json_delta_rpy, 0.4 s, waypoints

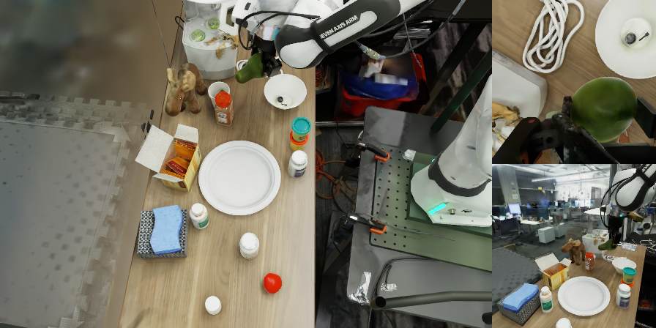R 538 -164 153, 14 -13 -98, -64 75 -19, 59. Camera 387 543 1000, 12 -43 -89, -97 -26 0

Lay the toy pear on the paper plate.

{"arm": {"position": {"x": -18.4, "y": 173.3, "z": -23.2}, "rotation": {"roll": -0.7, "pitch": 0.5, "yaw": -1.3}, "grip": 0.22}}
